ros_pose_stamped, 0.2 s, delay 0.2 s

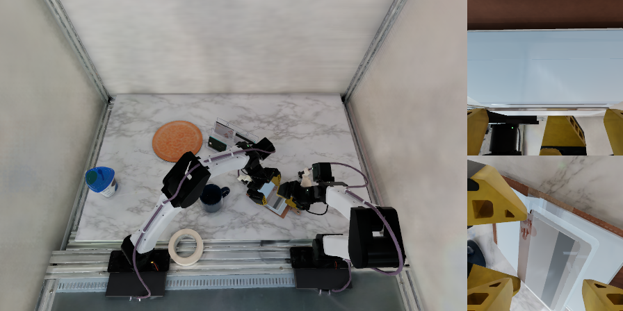R 213 -200 39, 23 61 -75, -28 -70 -66, 50. L 234 -158 31, -37 -52 -77, 81 -59 1, 84. Camera -160 16 970, 51 -3 -86, -2 -100 2
right_pose: {position: {x: 0.2134, y: -0.1997, z: 0.0389}, orientation: {x: -0.920, y: 0.178, z: -0.061, w: 0.345}}
right_gripper: {position: 0.0495}
left_pose: {position: {x: 0.2337, y: -0.1579, z: 0.0307}, orientation: {x: 0.838, y: 0.427, z: -0.301, w: 0.159}}
left_gripper: {position: 0.0842}

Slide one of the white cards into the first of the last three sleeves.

right_pose: {position: {x: 0.2125, y: -0.1989, z: 0.0385}, orientation: {x: -0.921, y: 0.169, z: -0.067, w: 0.345}}
right_gripper: {position: 0.0503}
left_pose: {position: {x: 0.2322, y: -0.1587, z: 0.0315}, orientation: {x: 0.838, y: 0.422, z: -0.307, w: 0.159}}
left_gripper: {position: 0.0930}
